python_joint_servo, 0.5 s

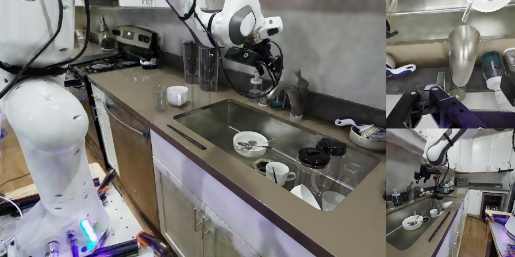R joints 7 14 -7 -114 -9 162 16, 730 2 222, 55 -7 -83, 11 99 0, 72. Camera -17 -506 467, 53 70 -48, 79 -61 -1
arm.servo_j([0.116, 0.245, -0.116, -1.994, -0.164, 2.823, 0.287])
arm.gripper.move(0.072)

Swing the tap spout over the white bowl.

arm.servo_j([0.098, 0.255, -0.100, -1.990, -0.144, 2.836, 0.247])
